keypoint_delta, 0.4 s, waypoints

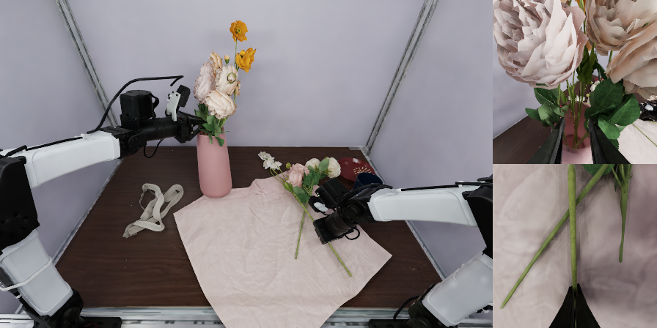R 243 642 420, -12 95 30, 93 0 36, 2. L -136 355 619, 77 19 61, 63 -6 -78, 31. Camera 667, 0 64 77, 100 -1 0

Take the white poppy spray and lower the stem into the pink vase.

R506458483491487531483488526 L462475454518494477488495519
